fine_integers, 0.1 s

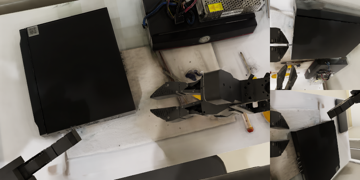R 271 -56 67, 17 74 -65, 97 -23 0, 25. L 236 135 89, 41 -71 -57, 7 -60 79, 4. Camera 149 23 783, 22 -5 -97, -22 -98 0
27119,-5647,6704,-19285,-15305,-8837,2461,23646,13499,8859,21940,3042,4316,425

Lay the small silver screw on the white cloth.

26856,-8653,7734,-19878,-14441,-9482,4200,24901,10669,9876,22589,2728,4178,0
